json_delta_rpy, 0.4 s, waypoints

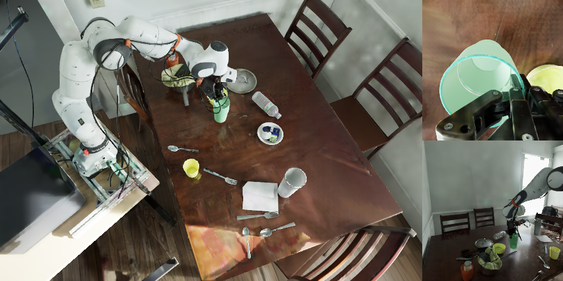R 579 -227 143, -4 -4 -100, 17 98 -5, 6. Camera -47 -800 1296, 33 32 -89, 71 -71 1

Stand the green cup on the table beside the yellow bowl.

{"arm": {"position": {"x": -1.4, "y": 3.9, "z": -18.8}, "rotation": {"roll": 1.4, "pitch": -1.9, "yaw": -0.2}, "grip": 0.00}}
